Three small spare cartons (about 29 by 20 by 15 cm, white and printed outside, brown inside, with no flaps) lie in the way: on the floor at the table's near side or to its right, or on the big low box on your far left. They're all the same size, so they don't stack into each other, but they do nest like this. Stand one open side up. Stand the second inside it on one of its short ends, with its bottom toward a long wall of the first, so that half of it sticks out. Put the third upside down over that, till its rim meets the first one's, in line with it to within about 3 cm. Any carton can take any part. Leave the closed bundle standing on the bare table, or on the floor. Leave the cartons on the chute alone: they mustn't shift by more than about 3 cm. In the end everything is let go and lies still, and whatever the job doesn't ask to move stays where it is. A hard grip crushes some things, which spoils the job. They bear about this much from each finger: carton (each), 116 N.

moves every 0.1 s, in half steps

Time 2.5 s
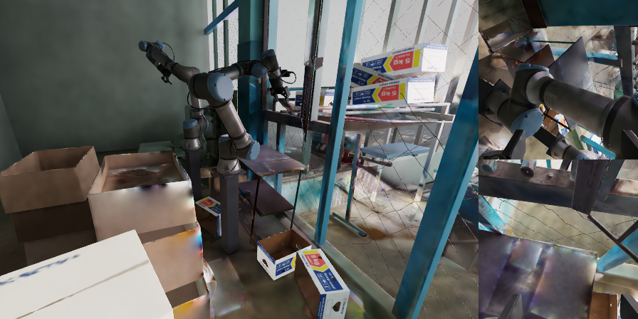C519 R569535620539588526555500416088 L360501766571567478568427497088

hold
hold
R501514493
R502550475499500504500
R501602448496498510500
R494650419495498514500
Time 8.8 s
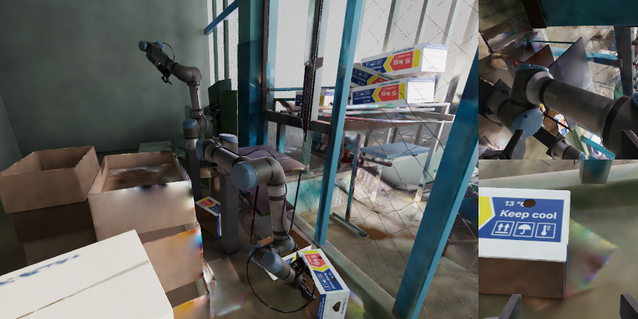C519 R581734445568572515522500402088 L360501766571567478568427497088

R545610491504510479500
R534596502502508480500
R523586514503508483500
R517570517503504486500
R510556518503502489500
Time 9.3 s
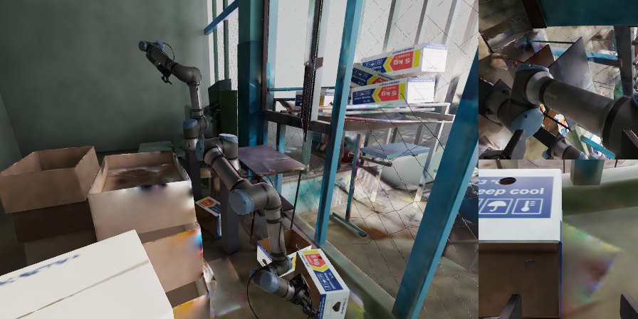C519 R589757445579560512515500401088 L360501766571567478568427497088

R506540517503502491500
R503524514
R502510507
hold
hold
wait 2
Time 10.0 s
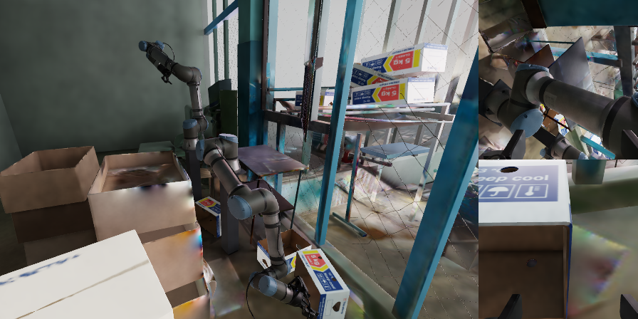C519 R590761447581558512514500401088 L360501766571567478568427497088

R511506503500500500483
R521510504500500500483
R528514505500500500484
R521512504
R521514504
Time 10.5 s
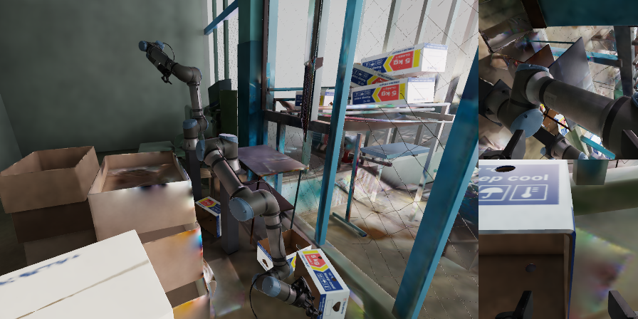C519 R594763448581557512515500401071 L360501766571567478568427497088

R523516502
R527520504
R525520502
R524520504
R524520504
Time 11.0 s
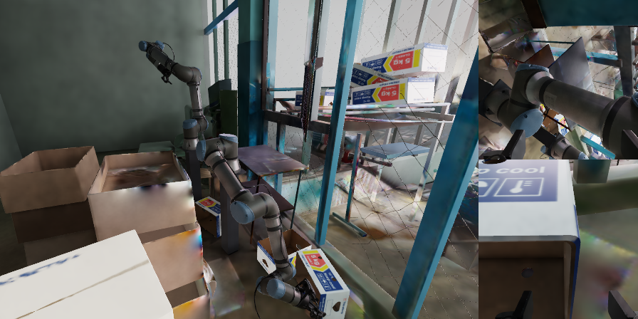C519 R600767448581557512515500401071 L360501766571567478568427497088

R526520505
R523516502
R513510501500500500460
R503504500500500500460
R500502500500500500460
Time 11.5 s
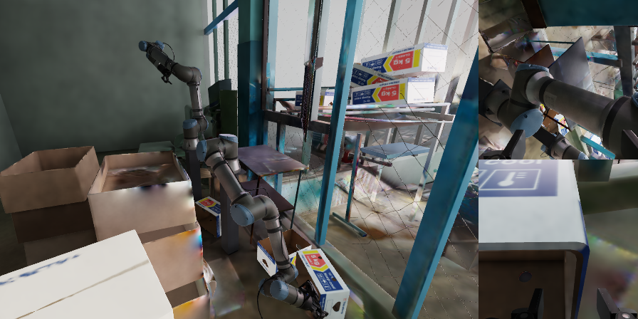C519 R603770449581557512515500401052 L360501766571567478568427497088

R500500500500500500460
R500500500500500500464
R499500501500500500473
R501498499500500500489
R501498499500500500495
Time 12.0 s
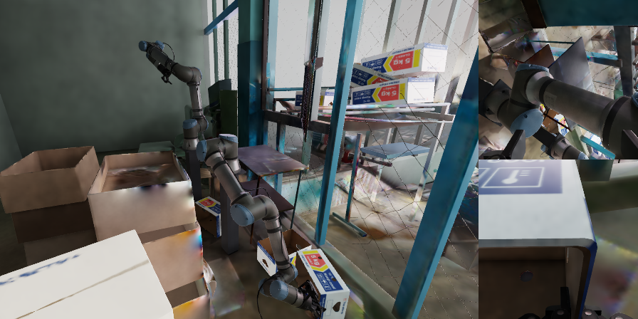C519 R603770449581557512515500401006 L360501766571567478568427497088

R501498499500500500495
R501498499500500500495
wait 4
R500488500
R500476500
R500466500
